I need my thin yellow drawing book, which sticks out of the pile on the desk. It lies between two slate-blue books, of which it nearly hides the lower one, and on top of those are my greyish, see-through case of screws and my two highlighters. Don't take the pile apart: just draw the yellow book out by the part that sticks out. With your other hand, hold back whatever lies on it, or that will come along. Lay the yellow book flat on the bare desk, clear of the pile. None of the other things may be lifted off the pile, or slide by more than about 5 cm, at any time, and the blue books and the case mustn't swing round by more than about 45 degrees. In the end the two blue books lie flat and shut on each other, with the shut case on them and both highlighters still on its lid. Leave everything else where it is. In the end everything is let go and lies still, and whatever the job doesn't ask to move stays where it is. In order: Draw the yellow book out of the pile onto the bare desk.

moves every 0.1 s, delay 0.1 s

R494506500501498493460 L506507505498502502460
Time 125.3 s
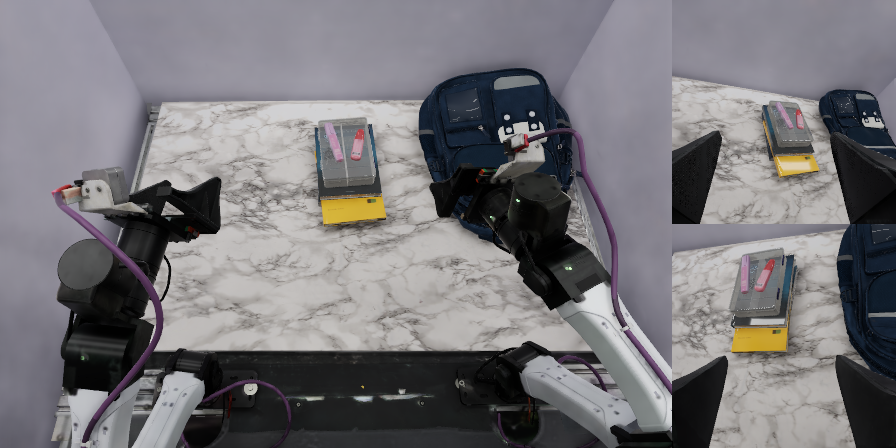C561 R555672366469526591592531522089 L447639347518491598591463480089

R489513499503497486460 L512515511496503504460
R481524499504496480460 L519525518494505507460
R477530501505497478481 L521532524493505509460
R481526504507500480486 L515529524495502509460
R483522507509501481500 L515524524497501509469
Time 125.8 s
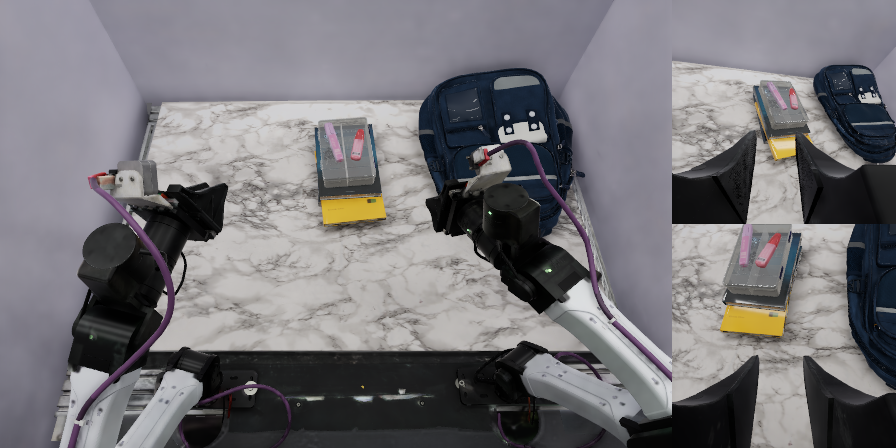C561 R546684364466534588594512532033 L456650352528504596590465475010

R483519508511502482500 L516520523499502509490
R484516508510502483500 L516516521501502508500
R482519508510501483500 L517519523500502509500
R481519508510501483500 L518520523500503509500
R482518508510501484500 L518516521501503508500
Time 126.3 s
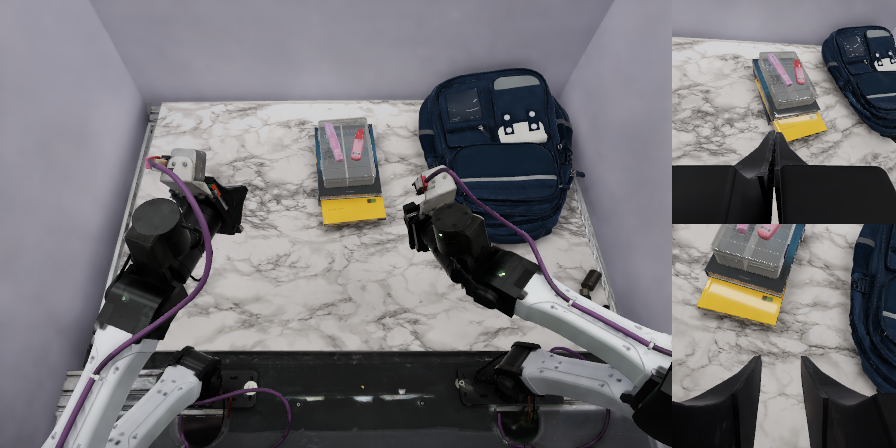C561 R538696364469536588592487537033 L464662360534516593592472471000

R481519508510501483500 L518518521500504508500
R482518508511501484500 L520519521500504508500
R484516508510501485500 L519516520501504507500
R484517508510500485500 L521517519501505507500
R484516509510500484500 L522519520501505507500
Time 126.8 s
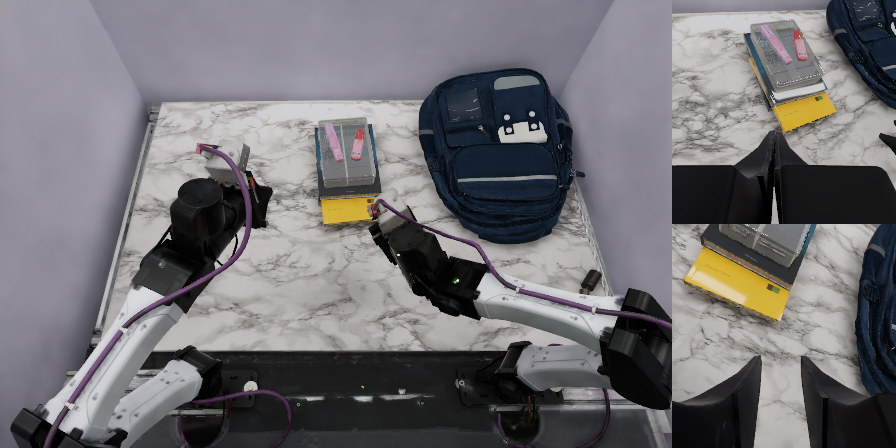C561 R529708364473538589584464541033 L472675368538528588592479467000

R485514508510500485500 L521517519501506507500
R485516507509499484500 L523519519500506507500
R486515508509499484500 L524520519500507507500
R488512508509500485500 L525517517500507506500
R488512508509499484500 L526517518500508507500
